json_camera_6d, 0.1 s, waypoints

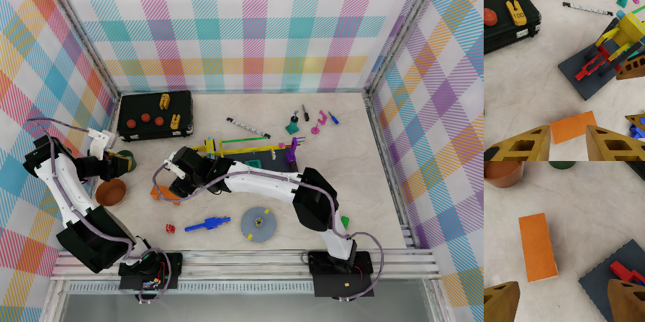R -199 57 908, -59 9 80, 45 -79 42, 63. L -349 0 836, 55 -15 82, 82 30 -49, 24. Camera 960, -1 -50 -87
{"right": {"position": [-0.199, 0.057, 0.908], "rotation": [-0.666, -0.611, -0.428, 0.452, -0.787, 0.420], "gripper": 0.063}, "left": {"position": [-0.349, 0.000, 0.836], "rotation": [0.173, -0.942, -0.288, 0.817, 0.300, -0.492], "gripper": 0.024}}

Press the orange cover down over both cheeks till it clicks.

{"right": {"position": [-0.223, 0.085, 0.935], "rotation": [-0.678, -0.533, -0.506, 0.307, -0.831, 0.465], "gripper": 0.064}, "left": {"position": [-0.348, 0.000, 0.836], "rotation": [0.175, -0.941, -0.289, 0.816, 0.303, -0.493], "gripper": 0.024}}
